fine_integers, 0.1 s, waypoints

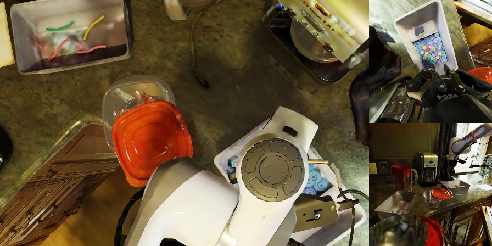R 434 -237 153, -4 -1 -100, -32 95 0, 35. Camera 468 -213 999, 5 16 -99, 6 -99 -16
43439,-23654,15297,4986,-30633,90,3534

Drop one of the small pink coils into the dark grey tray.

44431,-25225,14582,5409,-30883,-56,3593
